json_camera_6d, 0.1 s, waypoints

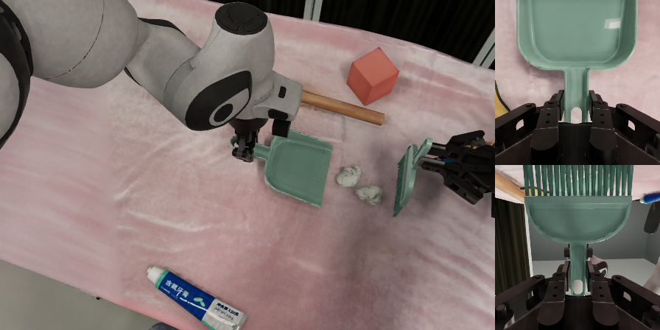R 304 -14 788, -97 -22 11, -25 86 -46, 19. L 4 -34 909, 4 48 87, -25 85 -46, 28. Camera 840, 0 -48 -88
{"right": {"position": [0.304, -0.014, 0.788], "rotation": [-0.004, 0.469, 0.883, -0.248, 0.855, -0.456], "gripper": 0.019}, "left": {"position": [0.004, -0.034, 0.909], "rotation": [0.969, 0.198, -0.151, -0.246, 0.852, -0.462], "gripper": 0.028}}

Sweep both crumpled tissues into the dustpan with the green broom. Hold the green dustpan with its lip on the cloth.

{"right": {"position": [0.303, -0.013, 0.787], "rotation": [0.001, 0.475, 0.880, -0.245, 0.853, -0.460], "gripper": 0.000}, "left": {"position": [0.004, -0.033, 0.907], "rotation": [0.968, 0.198, -0.151, -0.246, 0.850, -0.465], "gripper": 0.000}}
